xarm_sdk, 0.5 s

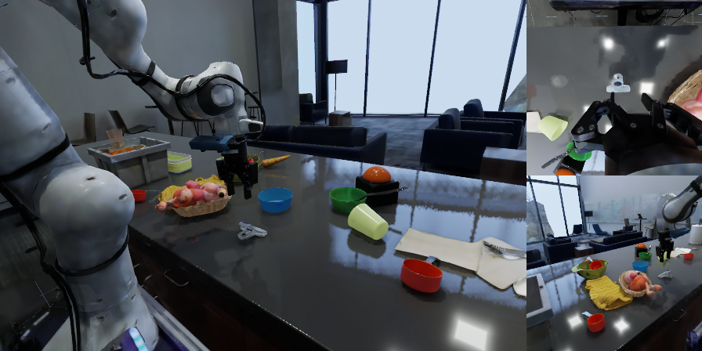R 377 8 122, -7 -7 -100, 0 100 -7, 61. Camera -110 -521 436, 70 62 -34, 64 -76 -7
arm.set_servo_cartesian([377.0, 7.9, 122.3, -175.7, -3.7, 179.5])
arm.set_gripper_position(612)

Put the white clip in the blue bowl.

arm.set_servo_cartesian([363.3, -18.2, 69.9, -180.0, 0.1, 183.5])
arm.set_gripper_position(614)
